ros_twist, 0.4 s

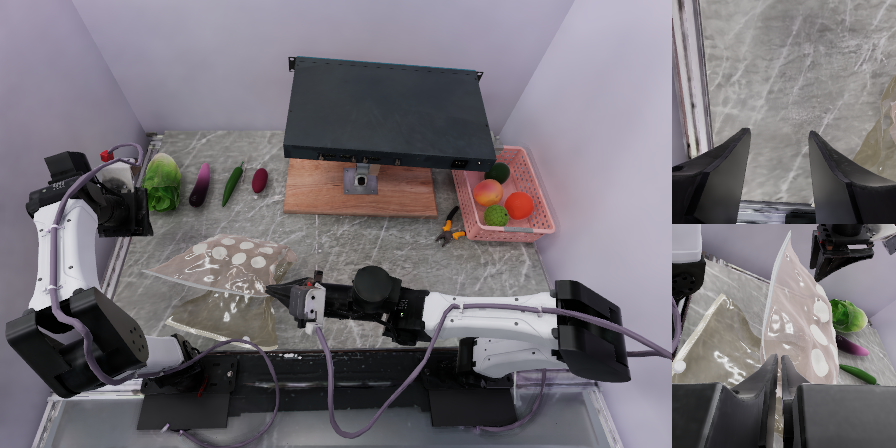R 107 105 244, 10 99 -1, 84 -9 53, 3. L 279 421 168, 49 1 -87, 3 -100 0, 44. Camera -122 8 855, 52 -3 -86, -2 -100 2

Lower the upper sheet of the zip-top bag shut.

right_twist: {linear: {x: -0.056, y: 0.019, z: -0.089}, angular: {x: -0.27, y: -0.51, z: -0.21}}
right_gripper: {position: 0.000}
left_twist: {linear: {x: 0.000, y: 0.000, z: 0.000}, angular: {x: 0.00, y: 0.00, z: 0.00}}
left_gripper: {position: 0.044}
